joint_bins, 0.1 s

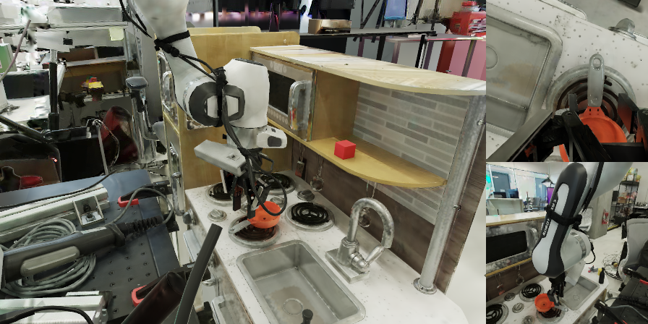R joints 32 49 -12 -115 23 158 -23, 529 162 87, -5 -4 -100, -43 90 -1, 45. Camera 295 -485 534, 31 85 -42, 94 -34 0

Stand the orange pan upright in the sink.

128 130 129 129 128 130 129 128
